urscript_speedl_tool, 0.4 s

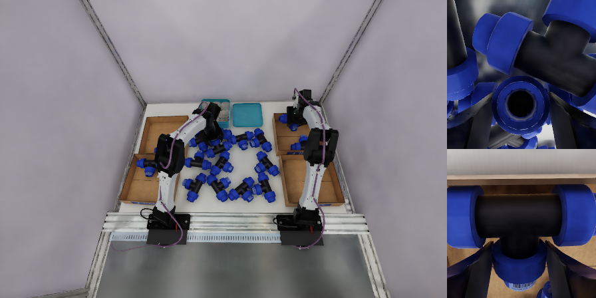R 355 933 684, 1 89 45, 100 0 -2, 55. L -88 918 568, 6 98 21, 92 -14 38, 55. Camera 981, -4 87 49, 100 5 0

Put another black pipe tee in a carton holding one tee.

speedl(in_tool([-0.004, 0.004, 0.000, 0.01, 0.00, 0.00]), a=5) # right
rq_move(55) # right
speedl(in_tool([-0.001, 0.001, -0.003, -0.01, 0.00, -0.01]), a=5) # left
rq_move(213) # left
